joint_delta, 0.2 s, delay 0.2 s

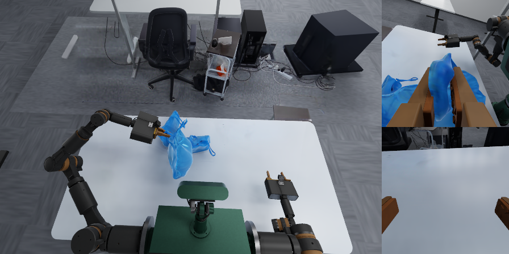R joints 99 -86 69 141 -27 -56 -157, 348 -434 131, 93 -2 -37, -3 -100 -3, 72. L joints -39 52 -20 -88 -146 62 28, 416 153 440, -13 -94 -32, -96 4 27, 8. Camera 19 31 1210, 49 2 -87, 4 -100 0

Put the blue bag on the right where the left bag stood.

L545372457535462636574492
